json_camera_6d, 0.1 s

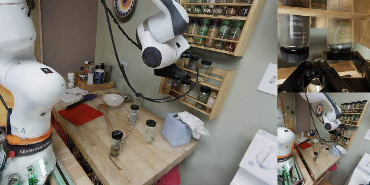R 209 -202 798, 49 -26 83, -87 -24 44, 51. Camera 510, 17 -92 -36
{"arm": {"position": [0.209, -0.202, 0.798], "rotation": [-0.087, 0.937, 0.338, -0.867, -0.238, 0.437], "gripper": 0.051}}

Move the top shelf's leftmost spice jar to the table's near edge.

{"arm": {"position": [0.201, -0.217, 0.778], "rotation": [0.015, 0.909, 0.416, -0.888, -0.179, 0.423], "gripper": 0.011}}
